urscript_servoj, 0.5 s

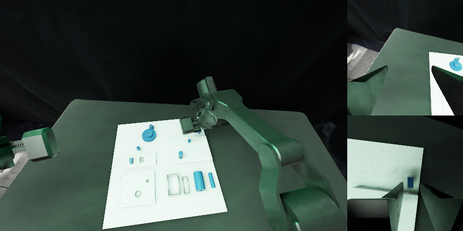R joints 18 133 114 -51 0 -1, 507 -89 56, 32 10 -94, 33 -95 1, 29. L joints 20 60 60 -42 0 0, 294 355 240, 69 25 -68, 34 -94 0, 78. Camera 151 -14 558, 63 6 -78, 9 -100 -1
servoj([0.3057, 2.3270, 1.9835, -0.8844, -0.0034, -0.0251]) # right
rq_move(168) # right
servoj([0.3420, 1.0544, 1.0473, -0.7369, -0.0020, -0.0042]) # left
rq_move(25) # left

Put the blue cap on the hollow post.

servoj([0.3119, 2.3745, 1.9743, -0.8481, 0.0035, 0.0187]) # right
rq_move(255) # right
rq_move(19) # left
